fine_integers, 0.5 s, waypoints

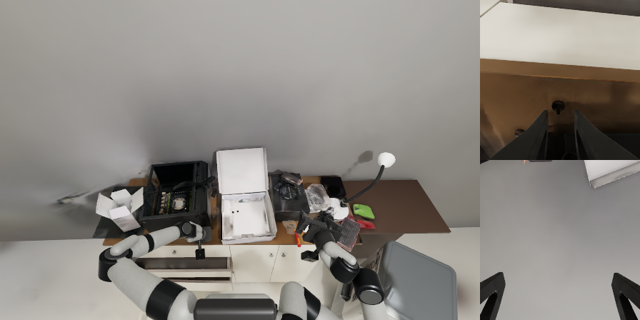R 283 -253 436, 93 2 -37, 10 94 31, 89. L 379 201 27, 25 3 -97, -12 99 0, 21. Camera -73 -32 1127, 66 4 -75, 2 -100 -3
28315,-25326,43628,3129,19281,2394,8940,37892,20124,2675,-1731,28815,246,2125

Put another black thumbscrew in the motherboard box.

28315,-25326,43628,3129,19281,2394,8919,38207,19983,1547,-1663,28812,131,2166
